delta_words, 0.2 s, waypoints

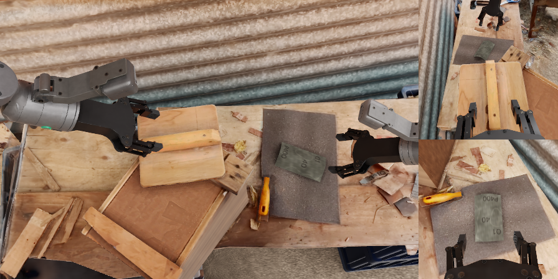R 275 800 330, -67 71 23, 33 1 94, 72. L -93 608 292, 76 65 10, 14 0 -99, 54. Camera 912, 0 91 41, 100 0 0

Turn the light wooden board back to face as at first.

R right 0 tipaway 0 open 1 L left 31 up 16 near 4 ccw 2 open 19
